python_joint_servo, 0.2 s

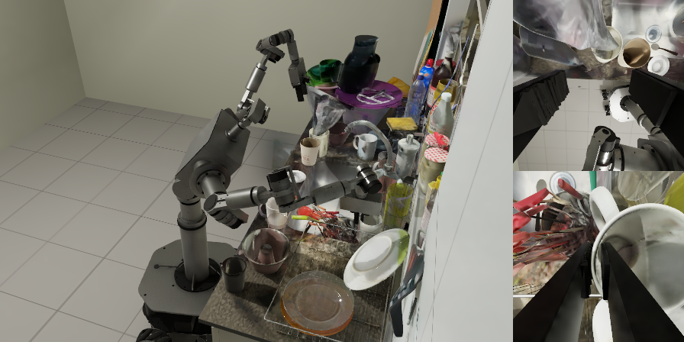R joints 84 50 -43 -47 134 89 -52, 777 -315 107, 10 29 -95, 97 -23 3, 9. L joints 55 -53 -137 -84 -134 104 -47, 523 358 293, 25 -5 -97, -16 -99 1, 72. Base. Head -2 42. Camera 555 -1677 1236, -10 82 -56, 99 12 0
right.servo_j([1.464, 0.873, -0.750, -0.814, 2.335, 1.550, -0.915])
right.gripper.move(0.009)
left.servo_j([0.966, -0.930, -2.388, -1.467, -2.337, 1.824, -0.825])
left.gripper.move(0.072)
base.move(0.000, 0.000, 0.000)
head.move(-0.036, 0.733)

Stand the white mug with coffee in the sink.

right.servo_j([1.522, 0.924, -0.728, -0.822, 2.325, 1.560, -0.850])
right.gripper.move(0.000)
base.move(0.000, 0.000, -0.001)
